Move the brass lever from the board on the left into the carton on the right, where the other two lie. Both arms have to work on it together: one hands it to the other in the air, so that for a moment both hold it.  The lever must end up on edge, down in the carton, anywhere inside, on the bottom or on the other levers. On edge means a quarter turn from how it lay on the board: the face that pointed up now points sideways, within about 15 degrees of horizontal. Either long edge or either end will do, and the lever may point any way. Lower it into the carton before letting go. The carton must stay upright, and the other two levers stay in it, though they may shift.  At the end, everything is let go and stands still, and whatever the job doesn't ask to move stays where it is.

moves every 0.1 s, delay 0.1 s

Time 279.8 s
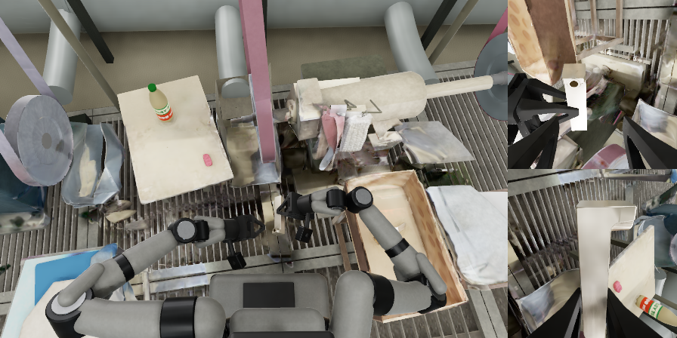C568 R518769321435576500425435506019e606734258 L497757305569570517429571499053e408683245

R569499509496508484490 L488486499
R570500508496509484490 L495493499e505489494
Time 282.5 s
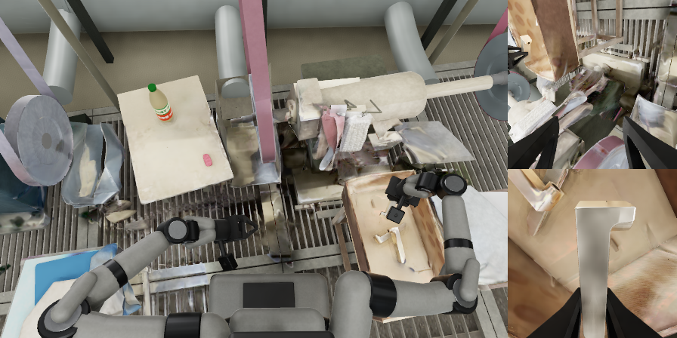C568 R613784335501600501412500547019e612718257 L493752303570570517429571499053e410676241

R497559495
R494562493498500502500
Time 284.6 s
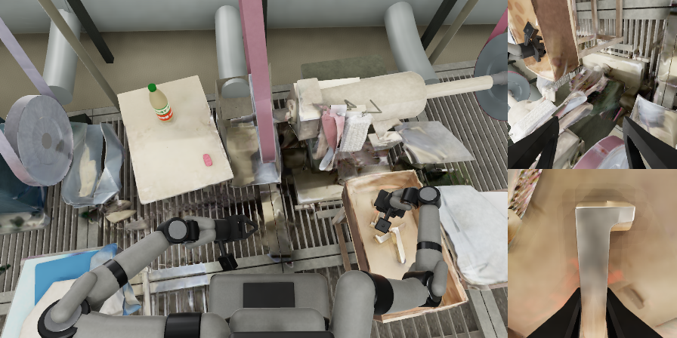C568 R613814334500600500412500547023e604737261 L493752303570570517429571499053e410676241

R500501499500500500518
R502500498
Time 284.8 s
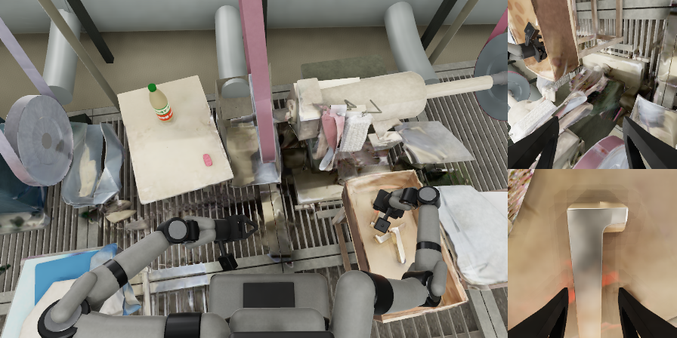C568 R613814334499600500412499547042e604737261 L493752303570570517429571499053e410676241

R502499498
hold
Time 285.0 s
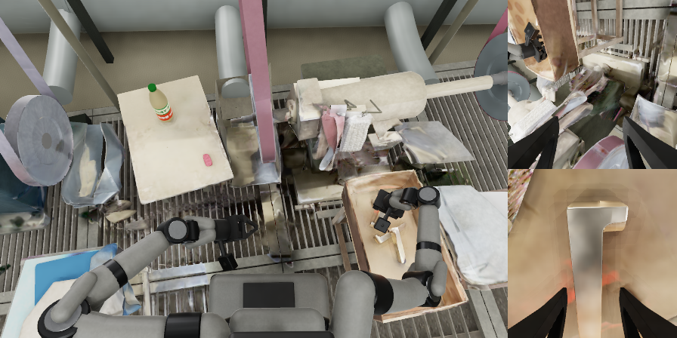C568 R613814334499600500412499547043e604737261 L493752303570570517429571499053e410676241

hold
R501491500
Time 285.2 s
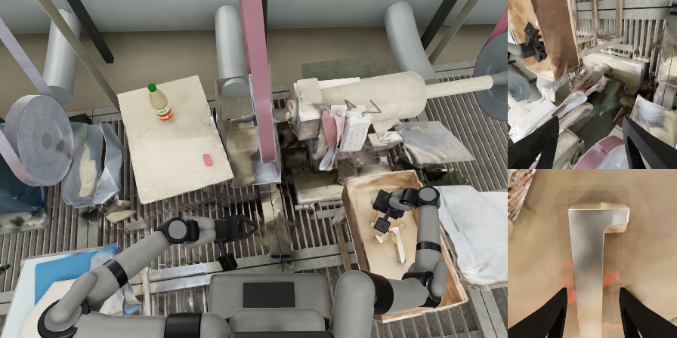C568 R613814334500600500412500547043e604737261 L493752303570570517429571499053e410676241

R500482500
R501461500
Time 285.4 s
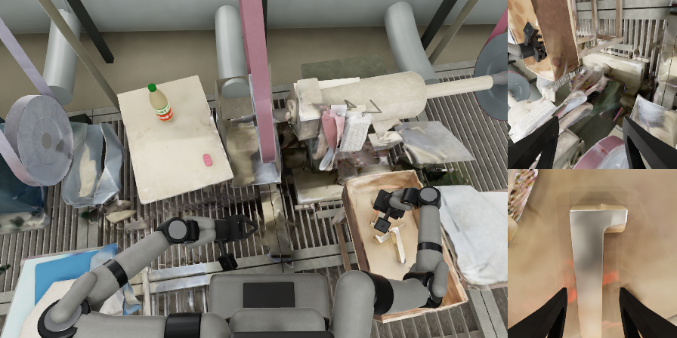C568 R613812334499600500412499548043e605736260 L493752303570570517429571499053e410676241

R502446499
R505436499
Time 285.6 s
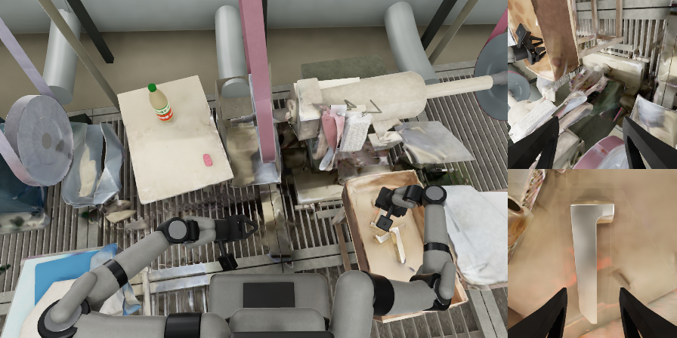C568 R612804334498600500412498548043e608731259 L493752303570570517429571499053e410676241

R506433500e517444495
R504439501
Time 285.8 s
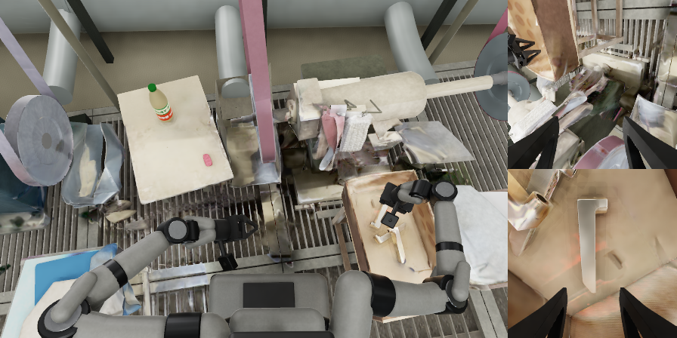C568 R612792334498600500412498548043e612721257 L493752303570570517429571499053e410676241

R505445501
R503463500
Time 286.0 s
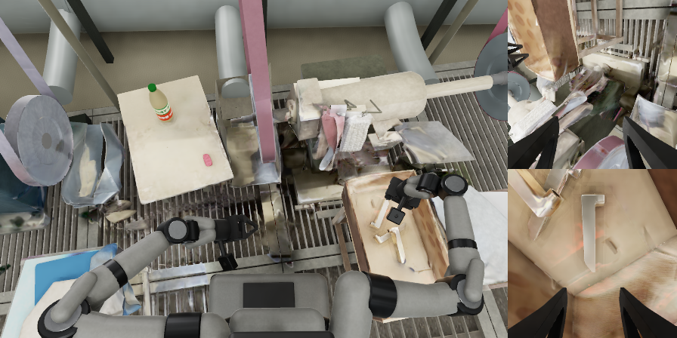C568 R613780334499600500412499548043e614712256 L493752303570570517429571499053e410676241

R501477500
R499492499
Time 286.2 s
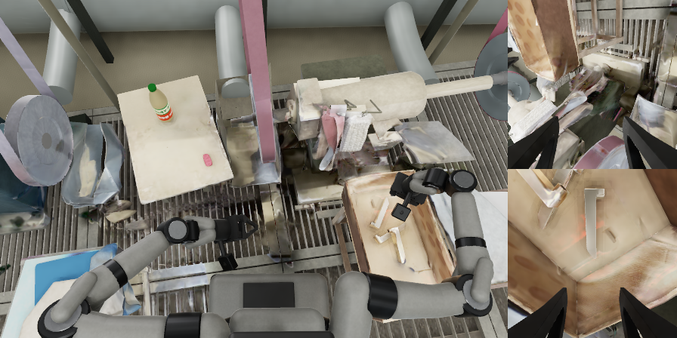C568 R613773335500600501412499548043e614707256 L493752303570570517429571499053e410676241

R499499498
hold
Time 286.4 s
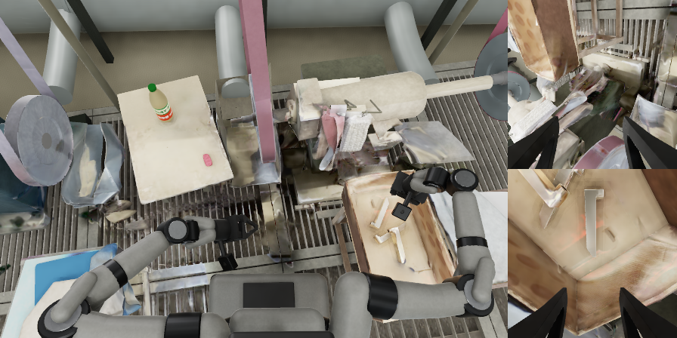C568 R613772334500600501412500548043e614706256 L493752303570570517429571499053e410676241

hold
hold
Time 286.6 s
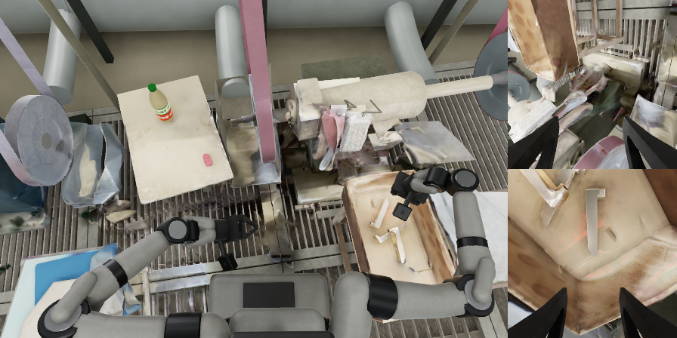C568 R614772334500600501412500548043e614706256 L493752303570570517429571499053e410676241

hold
hold
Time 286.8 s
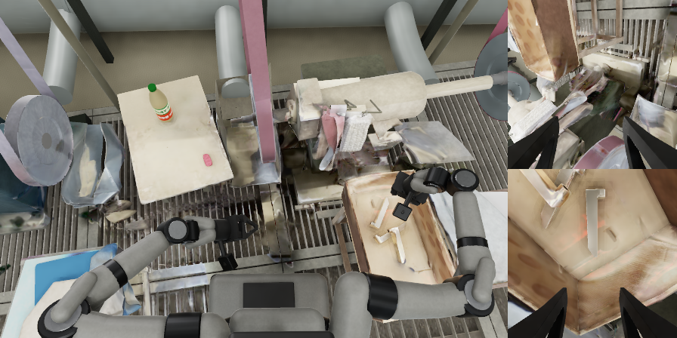C568 R614772334500600501412500548043e614706256 L493752303570570517429571499053e410676241

hold
hold
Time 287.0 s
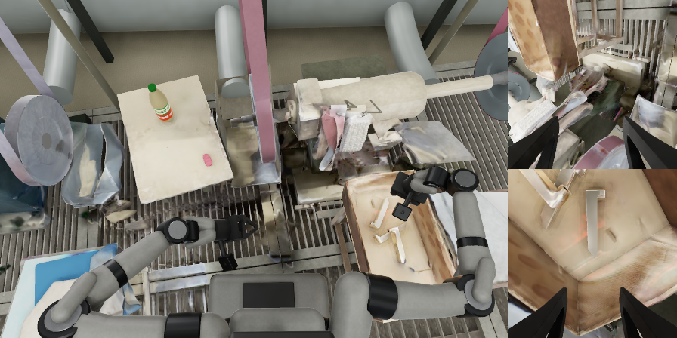C568 R613772334500600500412500548043e614706256 L493752303570570517429571499053e410676241

hold
hold
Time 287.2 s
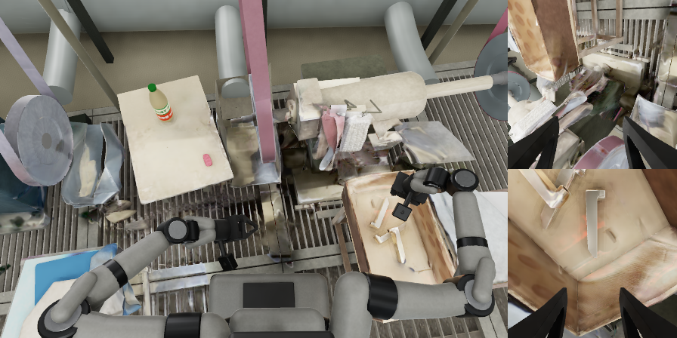C568 R613772334500600500412500548043e614706256 L493752303570570517429571499053e410676241

hold
hold
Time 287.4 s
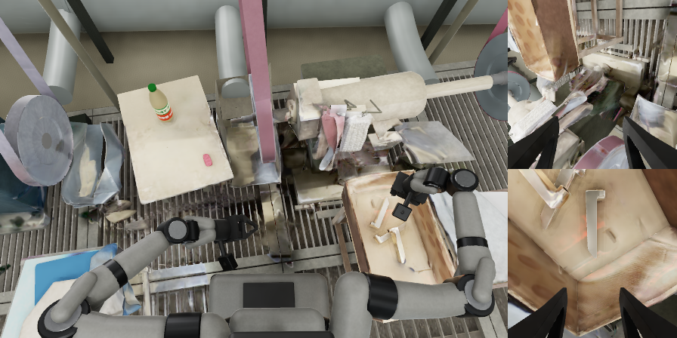C568 R613772334500600500412500548043e614706256 L493752303570570517429571499053e410676241

hold
hold
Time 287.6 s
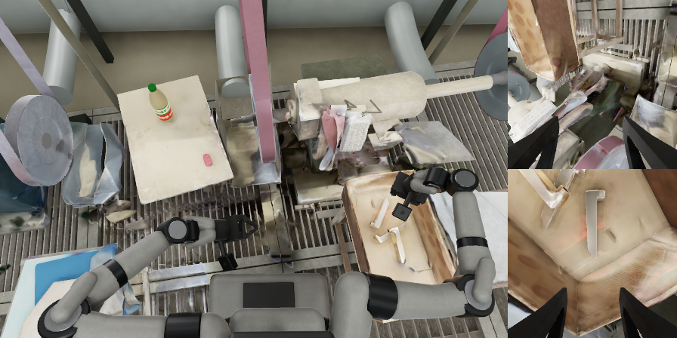C568 R613772334500600500412500548043e614706256 L493752303570570517429571499053e410676241

hold
hold
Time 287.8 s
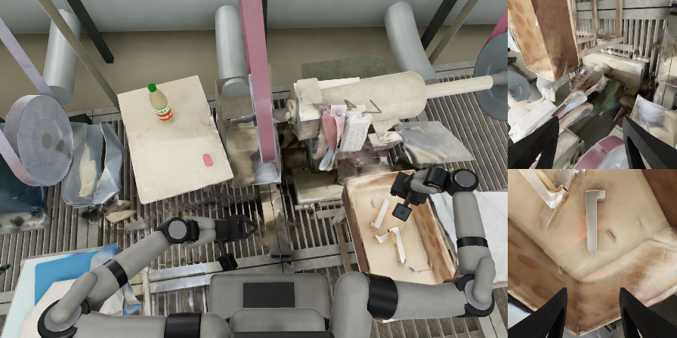C568 R613772334500600500412500548043e614706256 L493752303570570517429571499053e410676241

done
